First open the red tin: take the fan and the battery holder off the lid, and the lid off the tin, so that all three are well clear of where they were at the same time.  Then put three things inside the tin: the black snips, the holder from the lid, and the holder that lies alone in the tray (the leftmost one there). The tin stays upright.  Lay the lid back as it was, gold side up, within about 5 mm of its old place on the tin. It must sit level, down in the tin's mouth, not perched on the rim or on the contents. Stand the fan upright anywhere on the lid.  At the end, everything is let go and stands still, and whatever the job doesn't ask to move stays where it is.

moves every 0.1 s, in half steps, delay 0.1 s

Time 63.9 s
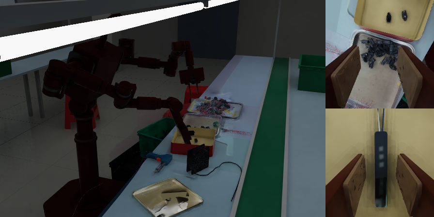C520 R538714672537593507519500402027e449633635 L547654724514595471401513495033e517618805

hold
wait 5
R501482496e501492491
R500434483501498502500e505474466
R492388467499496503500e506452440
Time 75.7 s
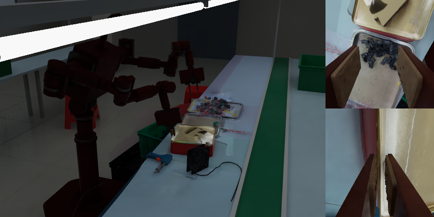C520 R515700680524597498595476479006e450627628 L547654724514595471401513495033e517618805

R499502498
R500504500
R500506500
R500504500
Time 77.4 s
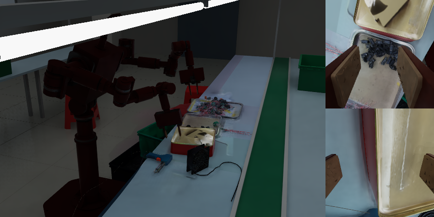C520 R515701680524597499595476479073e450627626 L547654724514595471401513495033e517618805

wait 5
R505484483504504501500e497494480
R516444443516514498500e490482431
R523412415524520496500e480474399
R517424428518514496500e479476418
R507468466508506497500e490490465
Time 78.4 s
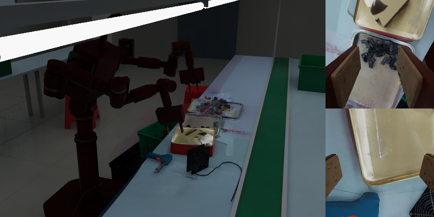C520 R518689668526596508592478468073e448624614 L547654724514595471401513495033e517618805

R501494491
hold
hold
hold
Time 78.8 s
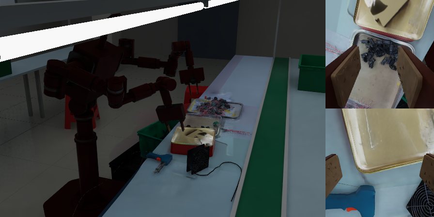C520 R518686666527596510591478466073e446624609 L547654724514595471401513495033e517618805

R507500483507506502500e493504488
R526496435527518505500e477518453
R547488370548532504500e453530417
R557476311558546496500e433534397
R555466270557552486500e422528396
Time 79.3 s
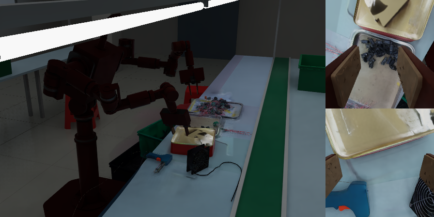C520 R525684647529591529584490447073e439627599 L547654724514595471401513495033e517618805

R537462278544546482500e427518416
R519468346524532485500e452508449
R504490435507512495500e481504482
R500498487
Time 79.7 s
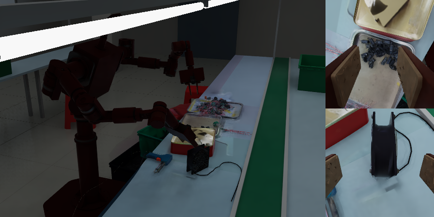C520 R533677609548577541565500424073e427631583 L547654724514595471401513495033e517618805

hold
hold
hold
R510506503502502499500e505504507
R529524509501502497500e521508524
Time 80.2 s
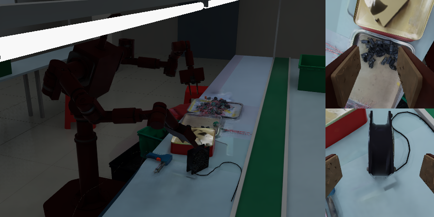C520 R533677608548577542565500424073e428631584 L547654724514595471401513495033e517618805

R545548520e538508546
R550566533e548508561
R540574541e545508567
R526568542501498502500e536506557
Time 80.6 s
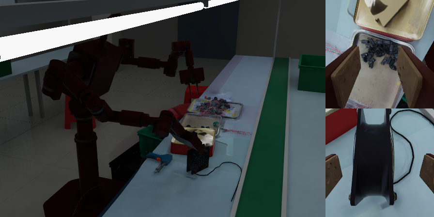C520 R542689613549576542565500424073e435633593 L547654724514595471401513495033e517618805

R513544531e525502540
R505518513e510500516
R501504504
hold
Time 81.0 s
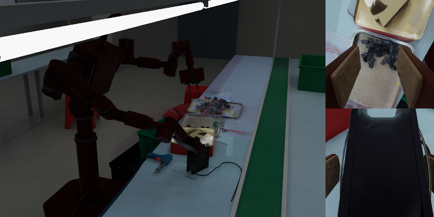C520 R544697618548576542565501424073e439634600 L547654724514595471401513495033e517618805

hold
hold
R499500498500500500460
R500500500500500500460
R500500500500500500460
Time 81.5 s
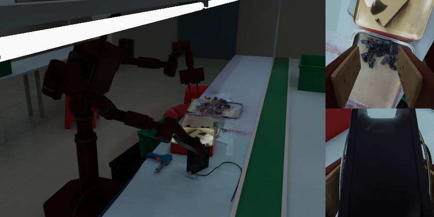C520 R544697618549576542565501424047e439634601 L547654724514595471401513495033e517618805

R500500500500500500460
R500500500500500500460
R499500498500500500460
hold
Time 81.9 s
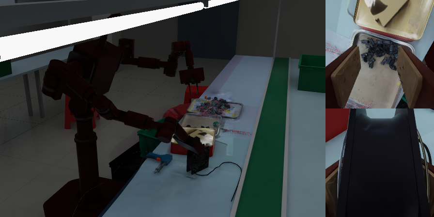C520 R544697618549576542565501424046e439634601 L547654724514595471401513495033e517618805

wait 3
R500492500
R500486500
R500480500
R500472500
R500472500
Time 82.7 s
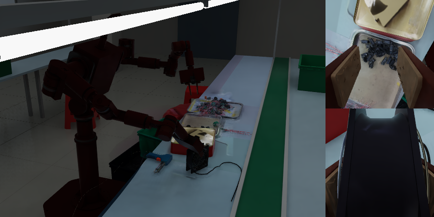C520 R544695618548577542566501425046e439633600 L547654724514595471401513495033e517618805

R500486500
hold
hold
hold
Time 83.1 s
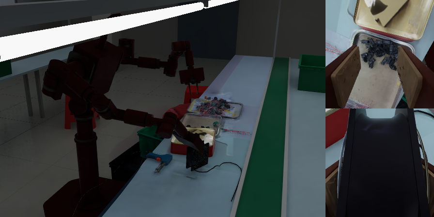C520 R544692618548577542566501425046e438632598 L547654724514595471401513495033e517618805

R503486509e503494501
R508456533e504488501
R510424558e506482498
R504410575e506476498
R495414580e505476496
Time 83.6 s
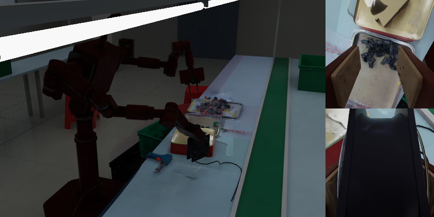C520 R545683625548577542565501424046e439630598 L547654724514595471401513495033e517618805

R488430568e504480499
R490456542e504488499
R497484516e503494501
hold
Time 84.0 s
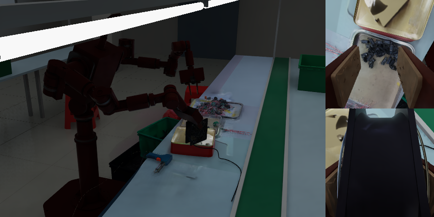C520 R544668639548577542565501424046e440626597 L547654724514595471401513495033e517618805

hold
hold
hold
R501510521e506502511
R503530578499500503490e515514535
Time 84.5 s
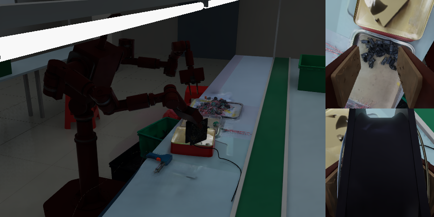C520 R544668640548577542565500424046e440627599 L547654724514595471401513495033e517618805

R502546640e528524564
R497548673e528528577
R491536663e522524573
R489520610e513516548
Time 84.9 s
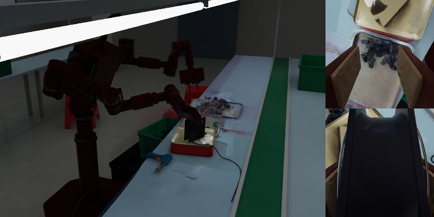C520 R544677669547578541565501424046e444631609 L547654724514595471401513495033e517618805

R494506543e504508516
R500500506
hold
hold
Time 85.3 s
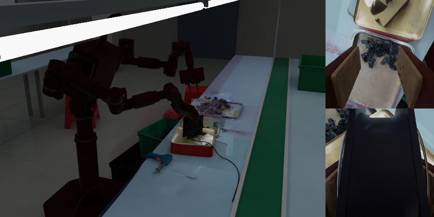C520 R543679679547578541565501424046e446632615 L547654724514595471401513495033e517618805

hold
R500508500e497508497
R500522500e496516499
R500526500e493516498
R500514500e497508497
hold
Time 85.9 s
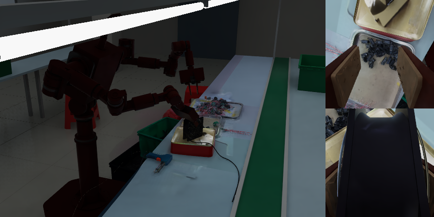C520 R543682679548578541565501424046e445634616 L547654724514595471401513495033e517618805

hold
hold
hold
R500500500499500498529
R500500500501500497529
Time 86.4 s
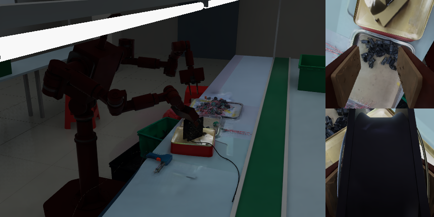C520 R543681679548577542565500424051e445634616 L547654724514595471401513495033e517618805

R500500500500500500518
hold
hold
hold
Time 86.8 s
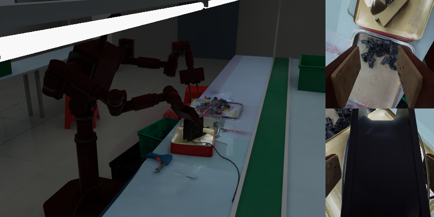C520 R543681679548577542565500424074e445634614 L547654724514595471401513495033e517618805

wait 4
R495484491e497498486
R480446473504500499500e491484457
R458410454e480470426
R440400445e474460416
R436416447497500499500e473460425
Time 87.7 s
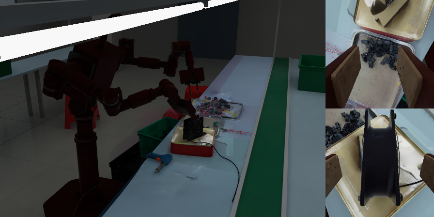C520 R536668673549576543565501424074e442631605 L547654724514595471401513495033e517618805

R453450464e479474452
R481482488e492488484
R497498497
hold
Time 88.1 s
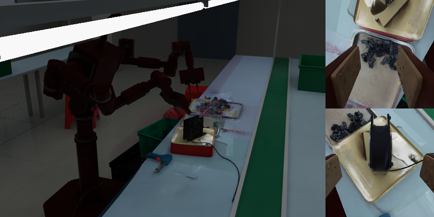C520 R529658666549576542565500424074e438626595 L547654724514595471401513495033e517618805

hold
hold
hold
hold
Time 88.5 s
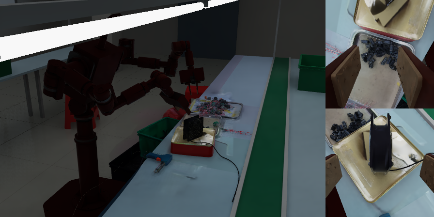C520 R529658666549576542565500424074e438626595 L547654724514595471401513495033e517618805

hold
hold
hold
hold
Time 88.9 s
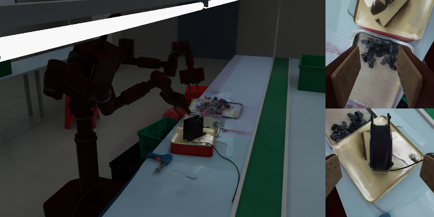C520 R529658666549576542565500424074e438626595 L547654724514595471401513495033e517618805

hold
hold
hold
hold
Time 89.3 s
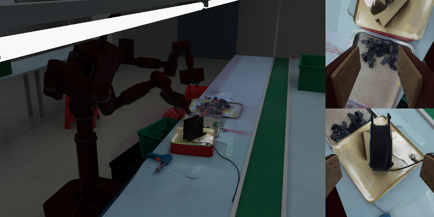C520 R529658666549576542565500424074e438626595 L547654724514595471401513495033e517618805

done
